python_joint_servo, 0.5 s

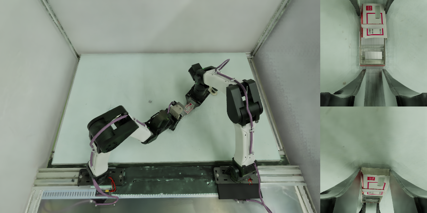R joints 19 126 92 -53 1 61, 377 -143 14, 7 -1 -100, -66 -75 -4, 42. L joints -54 115 41 49 -6 -3, 291 -55 19, 63 -66 -41, -72 -69 0, 23. Camera -104 35 867, 48 0 -88, -1 -100 -1
right.servo_j([0.334, 2.194, 1.611, -0.927, 0.022, 1.064])
right.gripper.move(0.042)
left.servo_j([-0.934, 2.010, 0.722, 0.847, -0.104, -0.054])
left.gripper.move(0.023)

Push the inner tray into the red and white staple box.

right.servo_j([0.337, 2.190, 1.583, -0.903, 0.022, 1.067])
right.gripper.move(0.039)
left.servo_j([-0.927, 2.060, 0.809, 0.812, -0.103, -0.053])
